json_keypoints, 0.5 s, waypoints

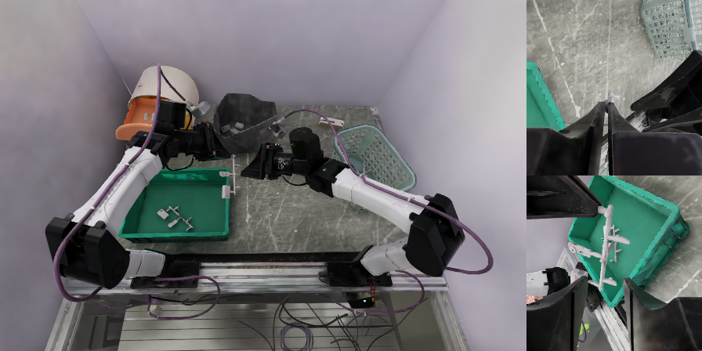R 258 49 230, 34 87 -36, 49 -49 -72, 41. L 311 119 245, 46 -68 -57, -22 -71 66, 7. Camera -125 37 852, 51 -4 -86, -1 -100 4
{"right": {"points": [217.8, -55.3, 274.1, 243.6, 63.8, 252.2, 273.0, 33.9, 208.4]}, "left": {"points": [255.6, 200.3, 313.7, 307.5, 109.2, 253.7, 313.6, 128.6, 235.7]}}

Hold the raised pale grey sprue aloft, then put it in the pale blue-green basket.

{"right": {"points": [217.8, -55.1, 274.1, 243.6, 64.1, 252.6, 273.5, 33.7, 208.1]}, "left": {"points": [259.4, 199.3, 322.2, 323.4, 113.5, 267.0, 327.9, 127.8, 253.7]}}
